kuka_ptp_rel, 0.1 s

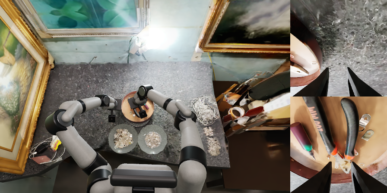R joints -59 1 -69 -57 -80 -51 -34, 491 79 63, 21 13 -97, -45 89 2, 28. L joints 49 156 51 -114 -24 -18 -24, 478 213 60, 34 0 -94, -1 100 0, 25. Camera -48 -11 1160, 48 3 -88, 5 -100 0

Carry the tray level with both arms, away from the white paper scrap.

R: PTP_REL {A1 -0.27, A2 3.05, A3 -0.73, A4 -2.86, A5 3.09, A6 2.29, A7 -2.32}
R: GRIP(27.7)
L: PTP_REL {A1 0.37, A2 0.80, A3 0.58, A4 0.49, A5 0.61, A6 0.09, A7 -0.20}
L: GRIP(26.0)
